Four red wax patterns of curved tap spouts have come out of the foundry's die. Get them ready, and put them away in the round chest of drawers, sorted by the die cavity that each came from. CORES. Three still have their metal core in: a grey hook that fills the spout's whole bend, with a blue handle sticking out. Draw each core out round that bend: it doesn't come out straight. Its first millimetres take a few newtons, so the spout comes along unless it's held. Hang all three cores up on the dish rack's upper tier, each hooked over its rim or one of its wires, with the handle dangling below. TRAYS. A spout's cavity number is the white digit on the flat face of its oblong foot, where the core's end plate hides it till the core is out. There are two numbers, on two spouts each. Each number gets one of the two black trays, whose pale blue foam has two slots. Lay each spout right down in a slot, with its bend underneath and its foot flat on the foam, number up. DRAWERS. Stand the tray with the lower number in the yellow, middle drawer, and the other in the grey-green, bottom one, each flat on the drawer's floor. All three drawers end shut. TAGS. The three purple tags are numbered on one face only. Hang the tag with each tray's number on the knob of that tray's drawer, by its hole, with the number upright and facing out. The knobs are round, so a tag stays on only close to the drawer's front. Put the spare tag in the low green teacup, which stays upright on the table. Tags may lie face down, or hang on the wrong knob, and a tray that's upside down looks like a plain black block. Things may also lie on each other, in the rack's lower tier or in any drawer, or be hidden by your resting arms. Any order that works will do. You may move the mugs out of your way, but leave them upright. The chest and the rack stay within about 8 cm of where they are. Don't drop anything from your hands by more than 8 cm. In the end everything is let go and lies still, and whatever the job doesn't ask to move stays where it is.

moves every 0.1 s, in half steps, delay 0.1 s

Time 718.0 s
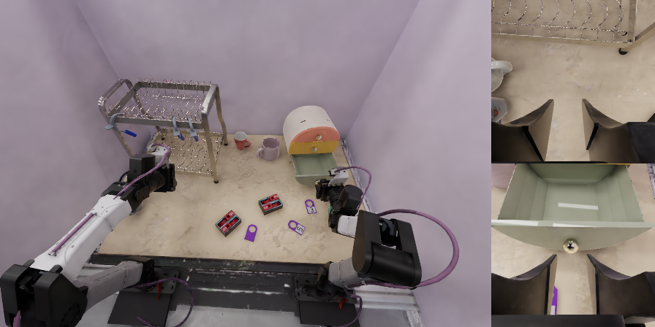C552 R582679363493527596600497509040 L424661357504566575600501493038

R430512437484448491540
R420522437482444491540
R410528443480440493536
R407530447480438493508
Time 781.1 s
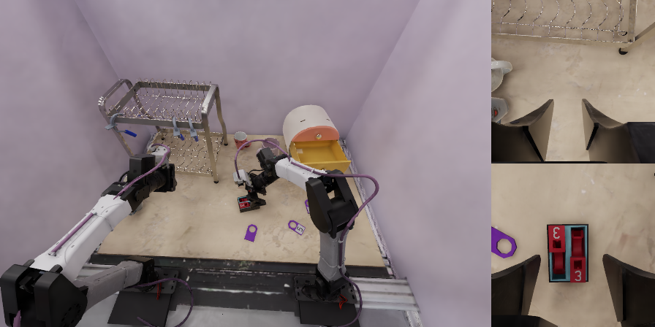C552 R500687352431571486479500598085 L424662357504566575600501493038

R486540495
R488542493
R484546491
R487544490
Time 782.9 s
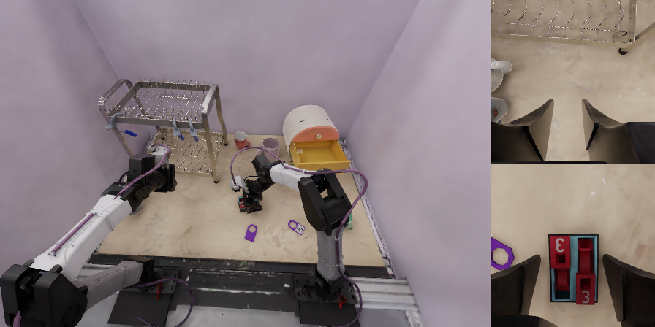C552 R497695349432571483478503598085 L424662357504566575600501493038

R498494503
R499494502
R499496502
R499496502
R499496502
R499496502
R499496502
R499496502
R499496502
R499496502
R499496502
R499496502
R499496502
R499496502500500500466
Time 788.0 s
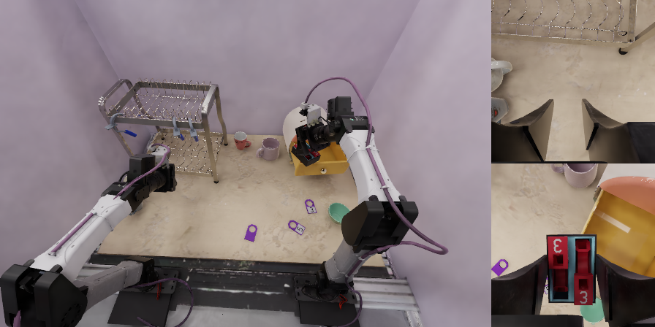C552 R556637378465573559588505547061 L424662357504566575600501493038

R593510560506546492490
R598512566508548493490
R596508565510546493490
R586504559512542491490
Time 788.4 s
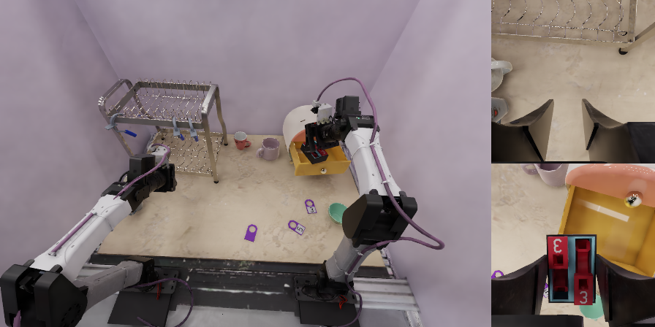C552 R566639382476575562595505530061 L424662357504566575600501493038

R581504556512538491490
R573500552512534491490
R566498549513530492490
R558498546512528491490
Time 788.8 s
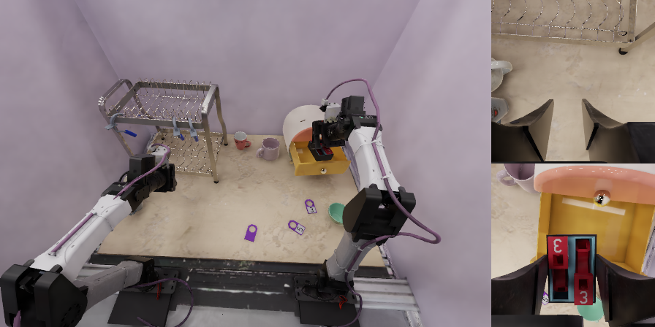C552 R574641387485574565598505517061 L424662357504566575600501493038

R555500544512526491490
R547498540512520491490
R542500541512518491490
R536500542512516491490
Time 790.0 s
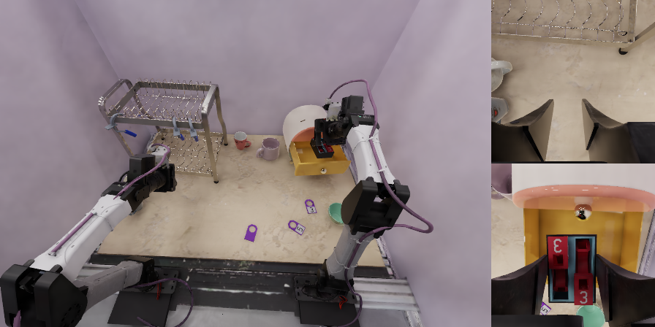C552 R578644392489574566599505511061 L424662357504566575600501493038

R530492527512512491490
R530494527510512490490
R526496525509510492490
R520498517506508495490
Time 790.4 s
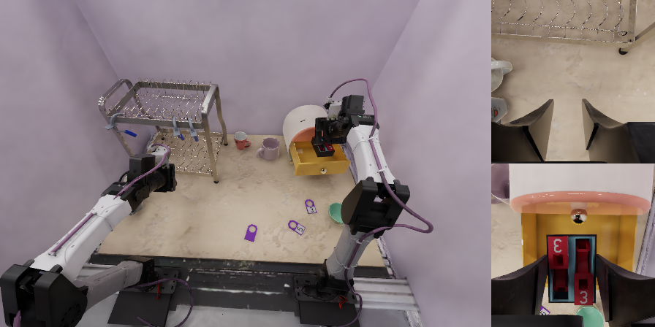C552 R579643394492573568600503509061 L424662357504566575600501493038

R512500511504504498490
R506498505
hold
hold
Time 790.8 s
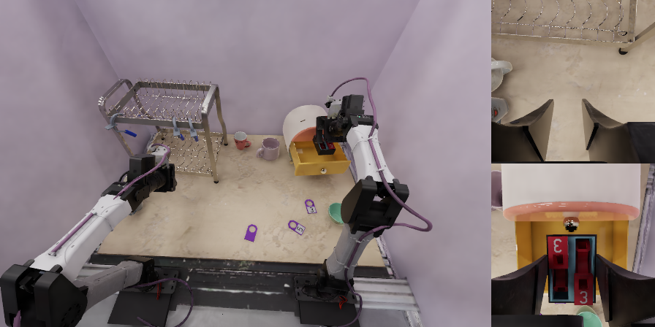C552 R581643396495571570600501506061 L424662357504566575600501493038

hold
R497502498
R497502498
R497502498
R497502498
R497502498
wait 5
R500508497
R500514497
R500516497
R497522498497500500490
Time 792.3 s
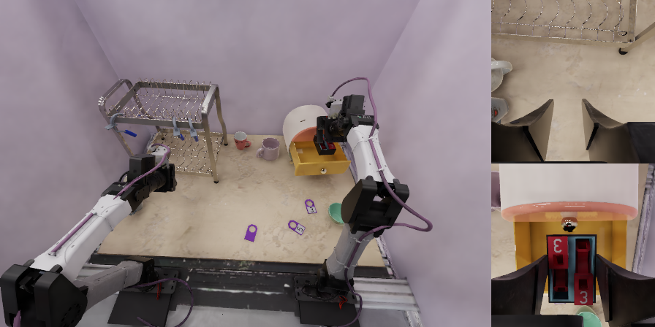C552 R582644396495571570600501506061 L424662357504566575600501493038

R498526499
R498524499
R502526501
R500522503500500500490
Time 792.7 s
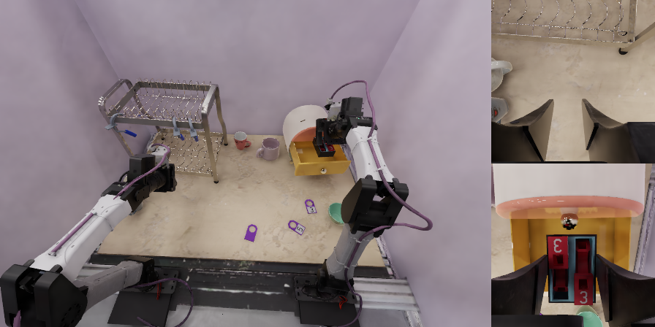C552 R581647395495573569600501506061 L424662357504566575600501493038

R500516503
R501514506
R499520504
R500520503
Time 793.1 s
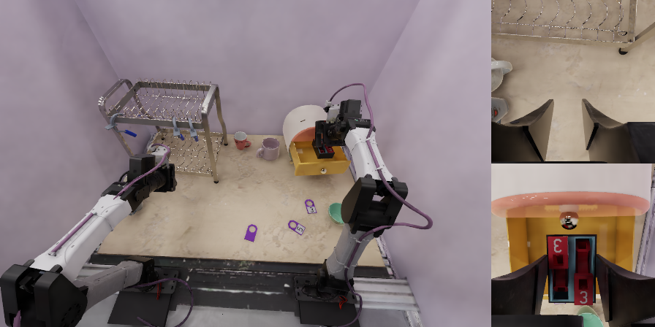C552 R581649395495573568600502506061 L424662357504566575600501493038

R500520503
R500518503
R499516504
R500514503
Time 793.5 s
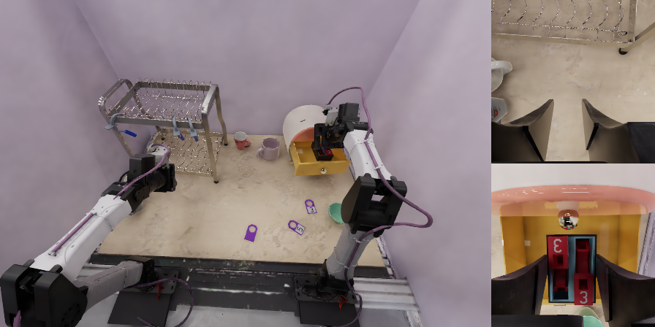C552 R581653395495574567600502506061 L424662357504566575600501493038

R502512504
R500510503
R500510503
R500510503506500499490
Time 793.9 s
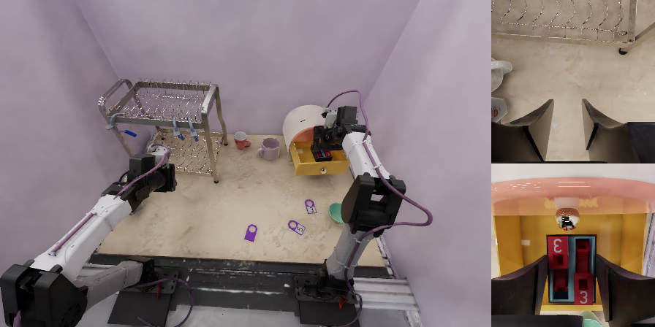C552 R581656396495574567600502506061 L424662357504566575600501493038

R500508503506500499490
R500510500
R500510500506500499490
R500510500506500499490
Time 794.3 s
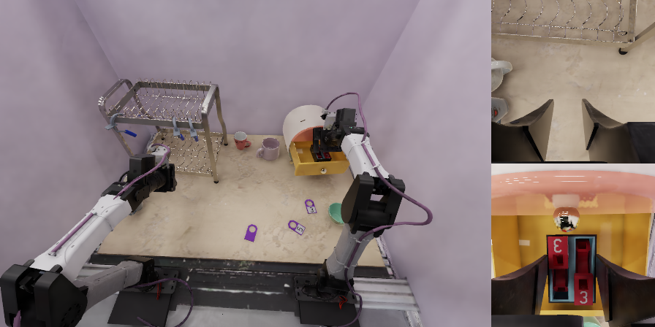C552 R582659396495574567600502506061 L424662357504566575600501493038

R500508500507500500490
R500506500507500500490
R500504500507500500490
R497502500507500500490
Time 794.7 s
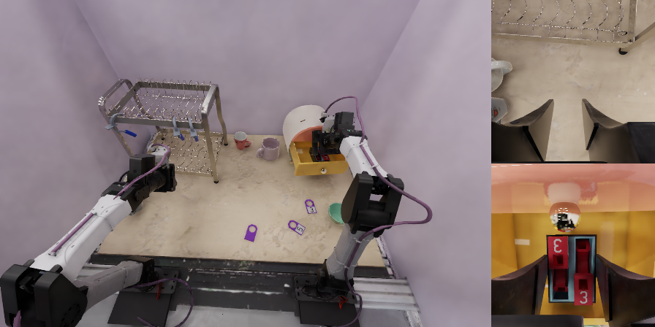C552 R582662395495575566600502506061 L424662357504566575600501493038

R497502500508500499490
R497502500508500499490
R497504500507500500490
R499498504508500499490
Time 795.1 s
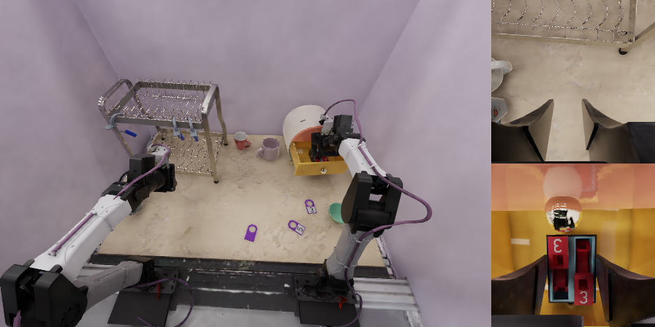C552 R581665395495575566600502506061 L424662357504566575600501493038

R499496504508500499490
R499502504508500499490
R499508504507500500490
R499508504
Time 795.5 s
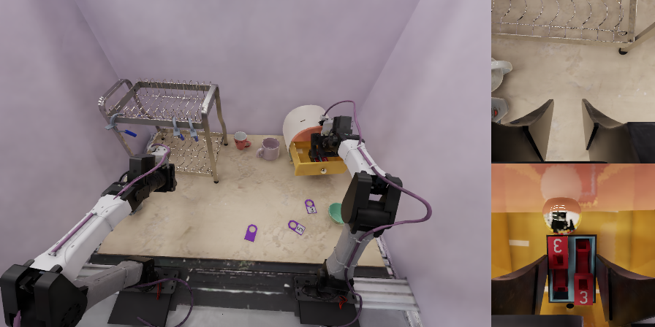C552 R582666396495574567600502506061 L424662357504566575600501493038

R499508504
R498512506
R496516505
R495518504
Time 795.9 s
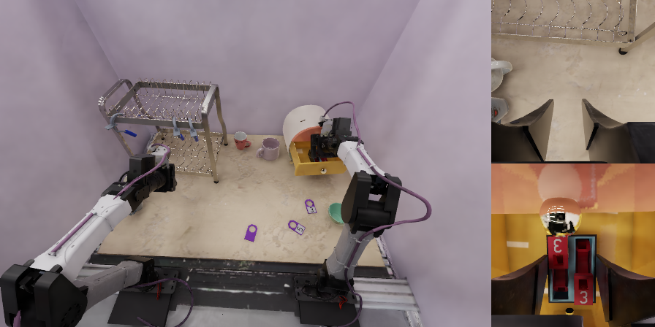C552 R582667397495573568600501506061 L424662357504566575600501493038

R494520505
R492524504
R492522501
R492520501
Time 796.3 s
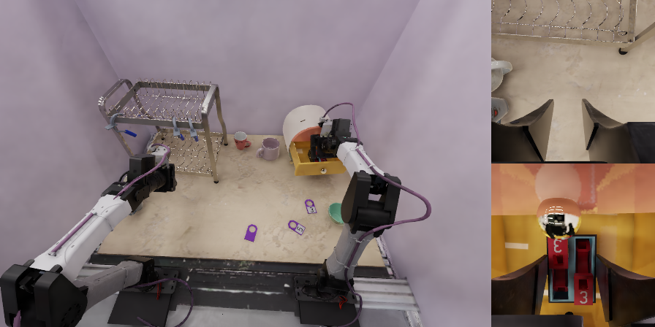C552 R582668397495572569600501506061 L424662357504566575600501493038

R492516501
R492514501
R492514501
R493514500
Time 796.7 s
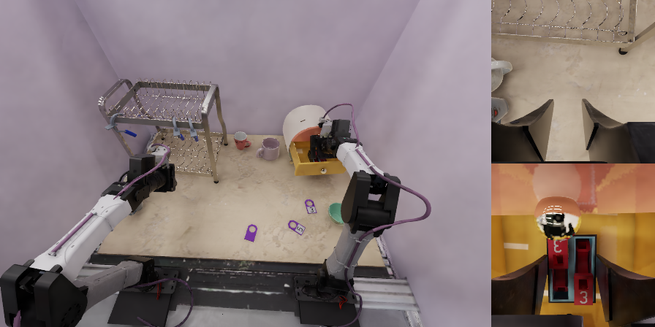C552 R582668397495572569600501505061 L424662357504566575600501493038

R491514498
R500500500500500500490
R500500500500500500490
hold
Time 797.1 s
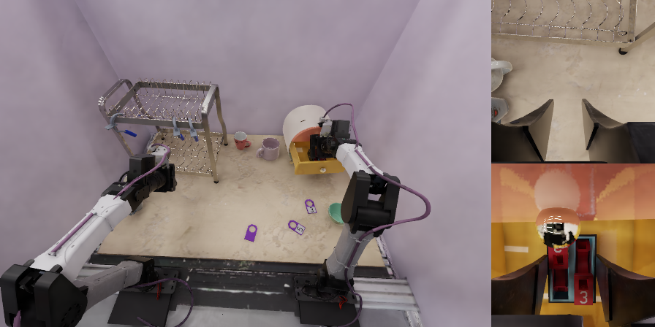C552 R582668399495570571600501505061 L424662357504566575600501493038

hold
R501502496
R501502496
R500502497497500500516 L527508488497502500500
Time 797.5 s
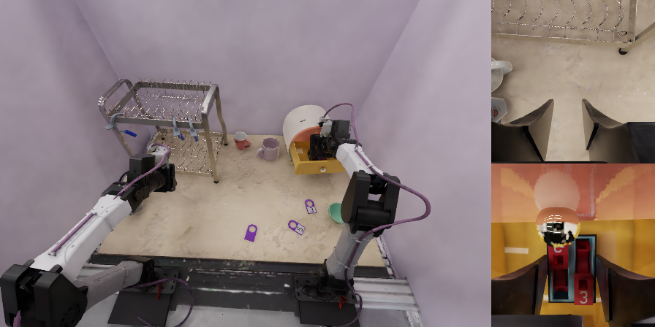C552 R582668399495570572600501505061 L424662357504566575600501493038

R500502497497500500516 L552518477493506500500
R500502497497500500514 L560520473492506501500
R500502497 L566530462486504502522
L560538457485500504522
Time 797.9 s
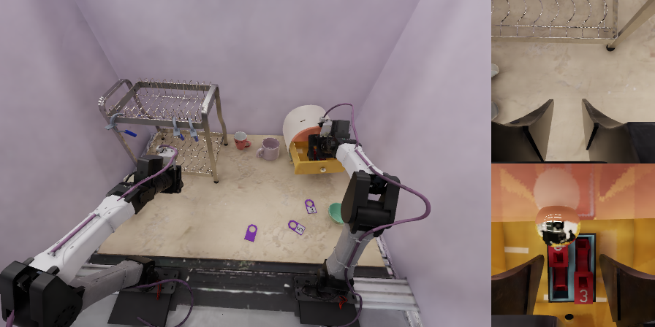C552 R582668399495570571600502505076 L432662355509566574599500488041

L560542453481500506516
R501482496 L563544450481498506500
R500466493 L558546449480498507500
R501452488 L560542450482496507500
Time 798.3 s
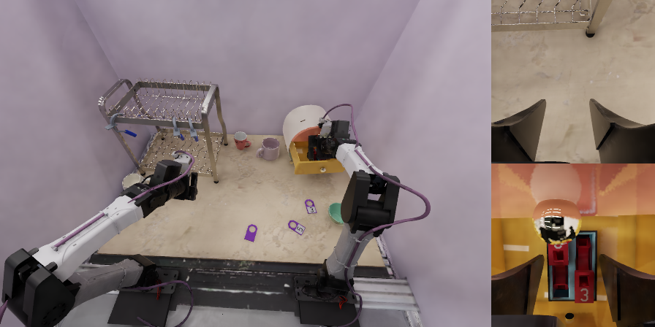C552 R582670397495572569600502505076 L446667348514572568598500481060

R506434489 L559536452485496506500
R508420489508500499500 L560532453488496506500
R511410488511500498500 L561526456488496506500
R512400481517500498500 L562522457491496506500
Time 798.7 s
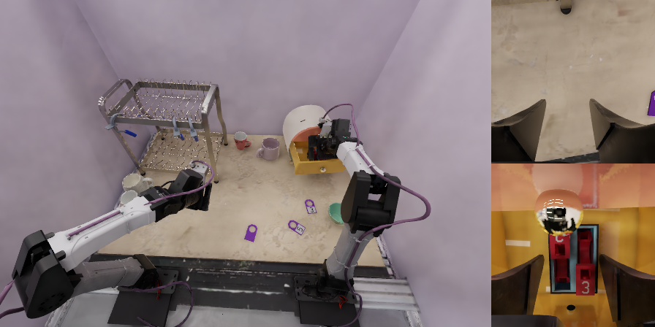C552 R581668395495574567600503505076 L457673339515578561597500476060

R511392478524500498500 L563520460491496506500
R511388476528498499500 L562520457494496505500
R512392464534498498500 L562520457494496505500
R512406454537496500500 L561520456494496505500
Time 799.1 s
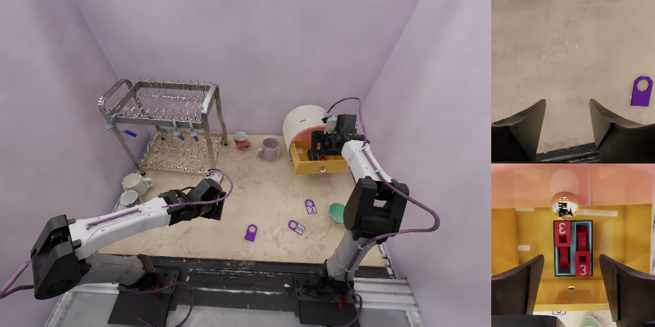C552 R582658393495570571600502504076 L468677333516581557596500473060

R512414451541496498500 L561520456494496505500
R511418446546496499468 L561522456494496505500
R510420443551496498468 L561522456495498506500
R507426438552496497476 L559522454495498506500
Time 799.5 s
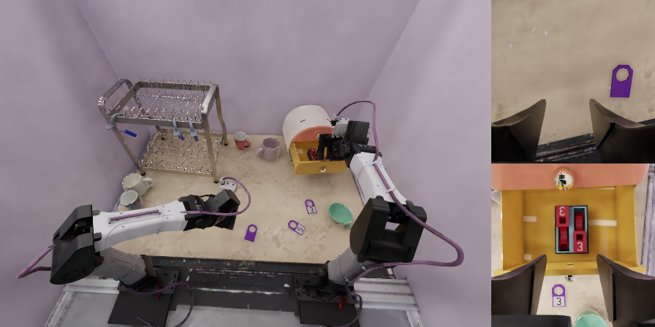C552 R583651382495561579600503504057 L480681325517584552595499470060

R505444436552496497500 L559522454497498508500
R503460440552496497500 L560522453497498508500
R500474443550496497500 L556524455497498508500
R500494457548496499500 L555526454497498508500
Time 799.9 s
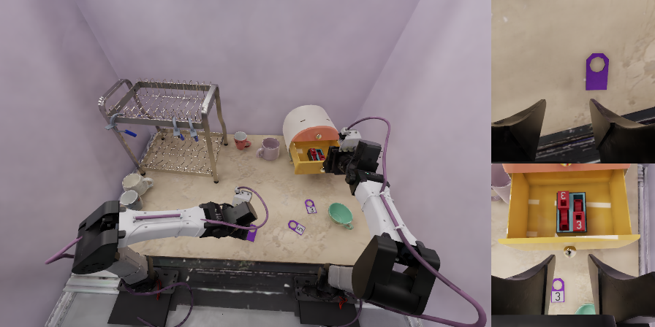C552 R584651369495548588600502504044 L492685317518586548594499466060

R499506472550496497500 L550526453497498508500
R498502489544496498500 L539520462498496509500
R500506507542498497500 L517512478500496507500
R500498523545498496500 L498504493502494507500
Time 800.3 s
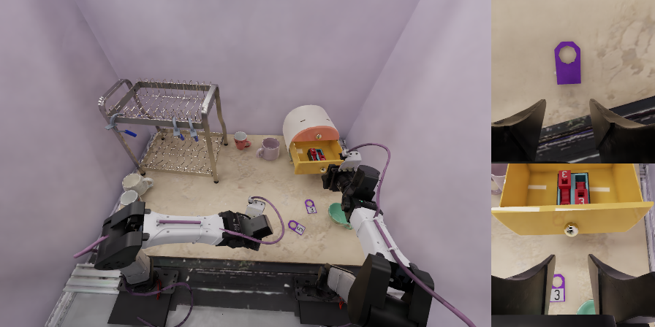C552 R583660362494537593600503505044 L502689310519587545593498464060

R500500527544498495500 L486498502504494508500
R498506529535498496500 L485498504504496508500
R498484529532498497500 L485498504504496508500
R496464532532498494500 L486498505504496508500
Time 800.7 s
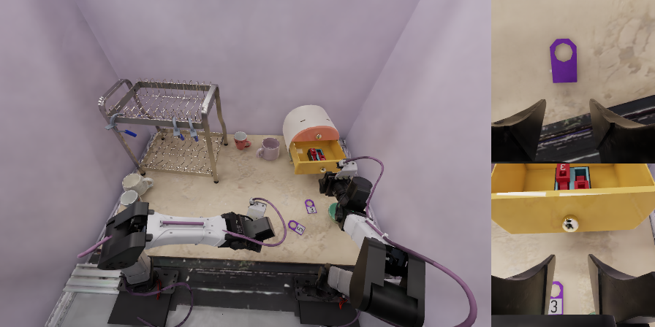C552 R583668363495528596600504505044 L502690309518588544594498465060

R494458531526498495500 L489498504505496506500
R496464529521498496500 L492498504504498505500
R500472527515500496500 L494502501
R502470531514500498500 L497502500
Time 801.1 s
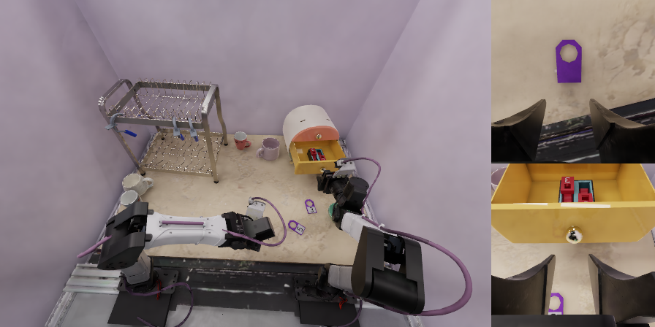C552 R582667367493522597600502507044 L501689310515587546594501467060

R504464535515502496500
R507456540515502496500
R508454543516502495500
R508456546516504495500
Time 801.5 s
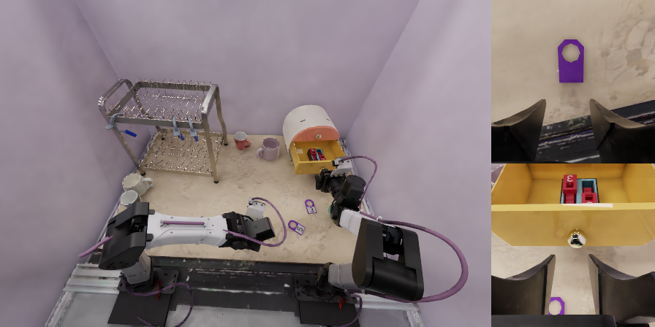C552 R581669370491523597600503508044 L500689310514587546594502467060

R507460558515504496500
R506462569515504496500
R506460585515504496500
R507458593515504496500
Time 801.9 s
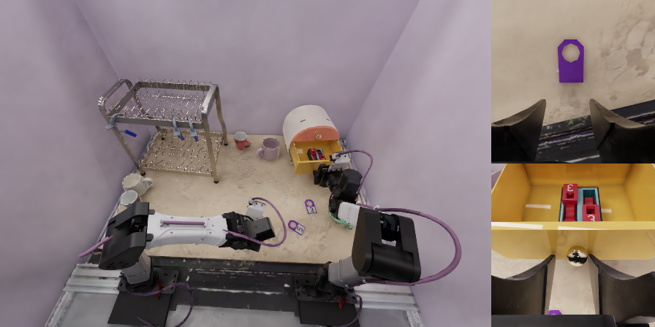C552 R580669378491523597600503509044 L500689310514587546594502467060

R505458599517504498500
R505458599517506498500
R508458573515506496500
R508458566515506496500
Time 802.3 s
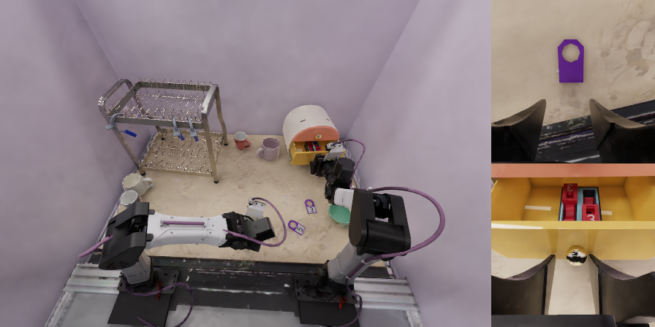C552 R579670390491523597600503509044 L500689310514587546594502467060

R508460559515506496500
R507462560514504498500
R506466555511504498500
R505468546511504498500
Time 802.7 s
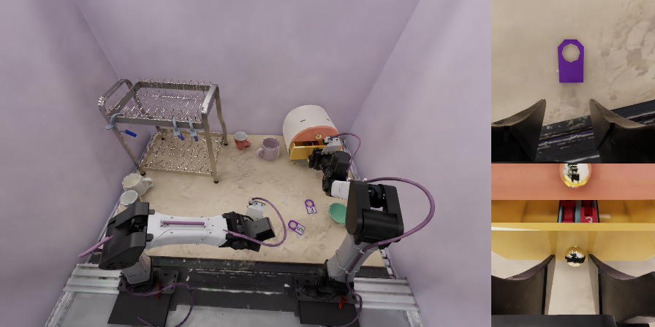C552 R579669398491521597600502508044 L500689310514587546594502467060

R506468539511504498500
R504470531511504498500
R504470528508504499500
R504470528508504499500
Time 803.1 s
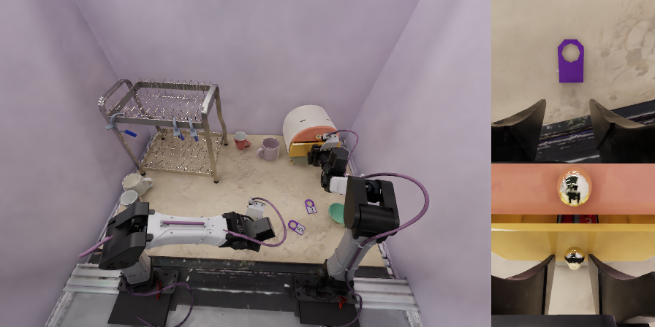C552 R579669402492520598600501508044 L500689310514587546594502467060

R506470529508504499500
R506470529510504500500
R506472529510504500500
R505472524508504499500
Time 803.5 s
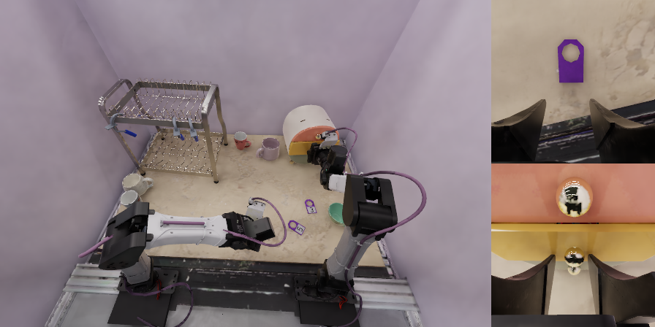C552 R579669405492520598600501508044 L500689310514587546594502467060

R506472519508504499500
R505472514508504499500
R506472512508502499500
R506472512508502499500
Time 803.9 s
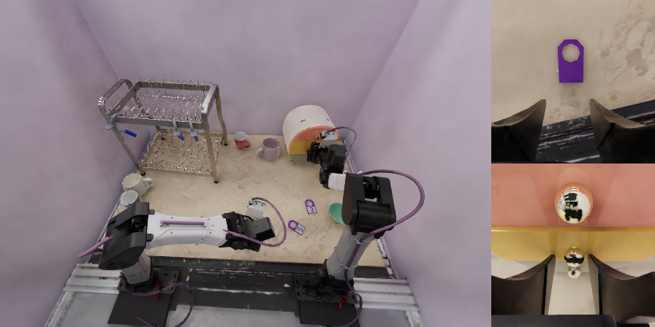C552 R579668406492520598600501508044 L500689310514587546594502467060

R506472512508502499500
R504472511508502499500
R504478508507502500500
R504486505
R502488504
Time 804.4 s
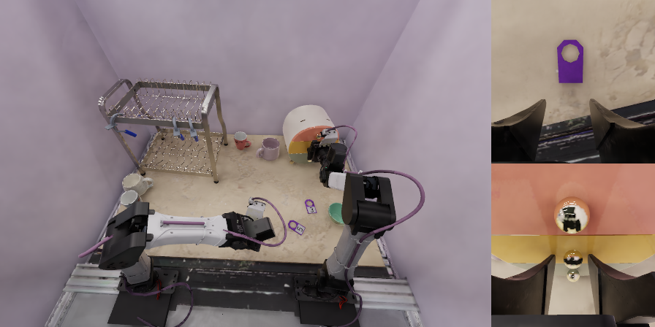C552 R580667407493519598600501507044 L500689310515587547594502467060

R502488504
R502488504
R502488504
R502488504
R502488504
R502488504
R502490504
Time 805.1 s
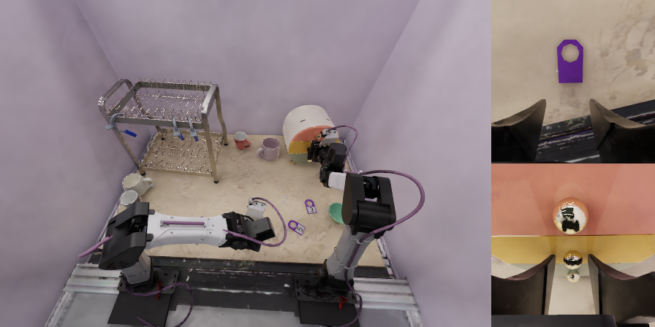C552 R580666407493518598600502507044 L501689310515587546594502467060

R500492503
R499494502
hold
hold
